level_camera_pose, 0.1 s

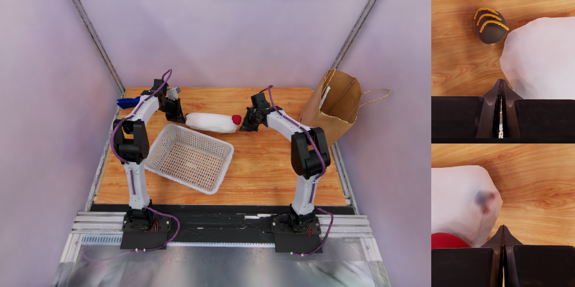R 120 874 603, -34 82 46, 88 45 -16, 0. L -165 866 646, 49 81 31, 87 -48 -12, 0. Camera 954, -1 86 51, 100 1 0
R530718401466582546588545484000 L459717412549581531587452488000

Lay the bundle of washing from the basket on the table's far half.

R525714402458578547585552490000 L464714410554579530584448485000
